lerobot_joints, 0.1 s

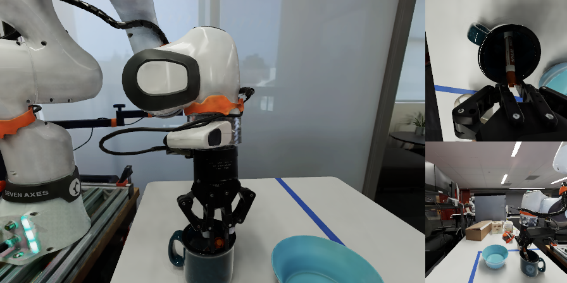R joints -43 -7 30 -166 -21 165 81, 353 -95 107, 5 -17 -98, 96 27 0, 18. Camera 339 -433 376, 0 97 -26, 100 1 2
{"j1.pos": -43.3, "j2.pos": -7.1, "j3.pos": 29.9, "j4.pos": -165.9, "j5.pos": -21.4, "j6.pos": 164.8, "j7.pos": 81.1, "grip.pos": 21}

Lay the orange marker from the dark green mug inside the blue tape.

{"j1.pos": -37.5, "j2.pos": -14.7, "j3.pos": 24.8, "j4.pos": -165.5, "j5.pos": -8.4, "j6.pos": 157.8, "j7.pos": 68.4, "grip.pos": 0}
